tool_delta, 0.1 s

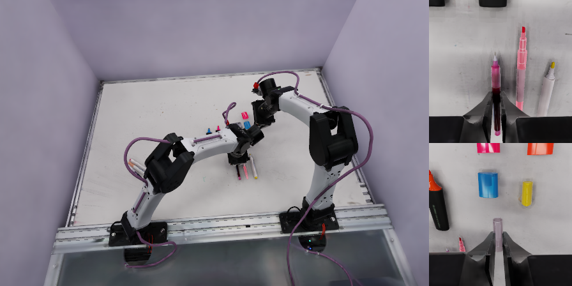R 162 829 537, -24 93 29, 96 19 19, 10. L 72 867 390, -2 95 31, 99 -3 15, 9. Camera 889, -2 87 48, 100 2 0

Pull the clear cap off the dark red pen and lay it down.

R491524496494501496490 L497492509506503499491
